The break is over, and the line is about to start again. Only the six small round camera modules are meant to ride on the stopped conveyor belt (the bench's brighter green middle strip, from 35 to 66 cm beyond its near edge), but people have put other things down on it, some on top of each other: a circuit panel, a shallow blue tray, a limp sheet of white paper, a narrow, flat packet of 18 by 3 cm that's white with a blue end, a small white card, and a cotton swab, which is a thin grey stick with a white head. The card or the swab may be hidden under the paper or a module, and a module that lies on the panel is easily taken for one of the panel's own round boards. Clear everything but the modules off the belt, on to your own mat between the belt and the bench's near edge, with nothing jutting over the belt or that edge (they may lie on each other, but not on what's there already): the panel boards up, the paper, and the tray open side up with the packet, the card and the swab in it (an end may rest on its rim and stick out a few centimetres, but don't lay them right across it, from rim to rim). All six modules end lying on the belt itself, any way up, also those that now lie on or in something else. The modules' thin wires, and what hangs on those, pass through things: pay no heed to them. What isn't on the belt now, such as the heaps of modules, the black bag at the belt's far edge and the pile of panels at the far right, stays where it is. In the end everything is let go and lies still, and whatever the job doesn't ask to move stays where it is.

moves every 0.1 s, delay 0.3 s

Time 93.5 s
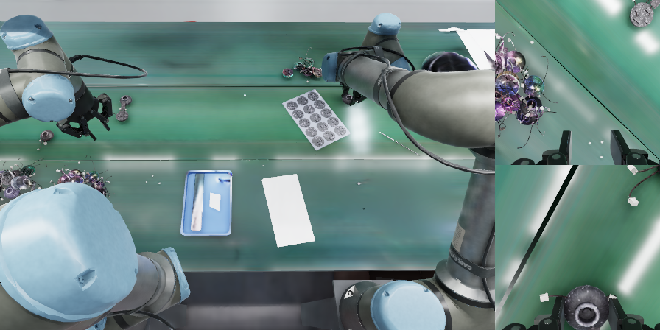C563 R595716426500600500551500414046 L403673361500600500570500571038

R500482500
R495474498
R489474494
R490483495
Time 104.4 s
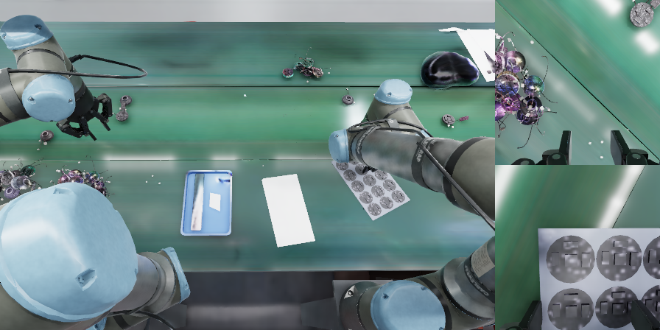C563 R593718361505599490546489412080 L403673361500600500570500571038

R509499489
R508499489
R508499489
R510499487
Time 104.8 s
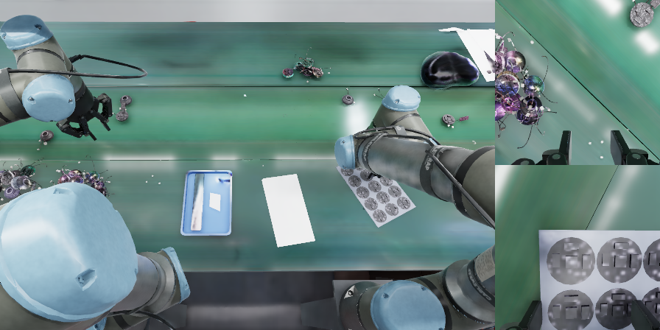C563 R597718356505599490546489412080 L403673361500600500570500571038

R510499487
R510499486
R509499487
R510499487
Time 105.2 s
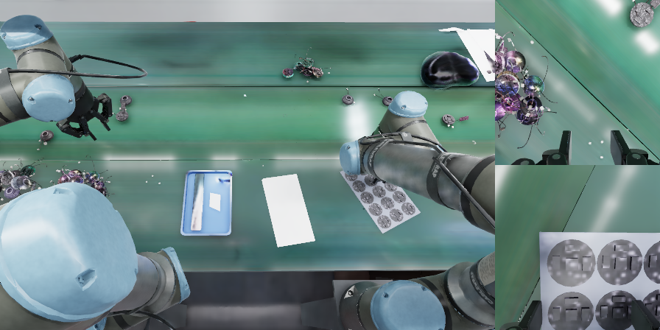C563 R600718352505599490546489412080 L403673361500600500570500571038

R508499489
R509499489
R509499489
R510499487
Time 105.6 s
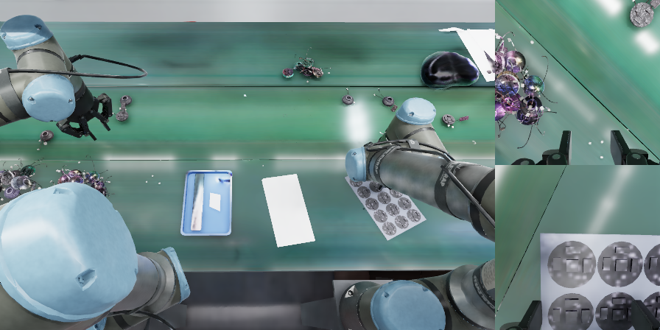C563 R603718347505599490546489412080 L403673361500600500570500571038

R509499487
R509499487
R510499487
R509499488
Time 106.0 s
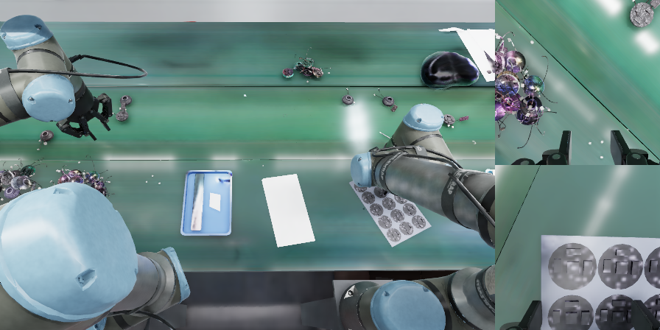C563 R607718343505599490546489412080 L403673361500600500570500571038

R508499489
R505499493
R503499497
hold
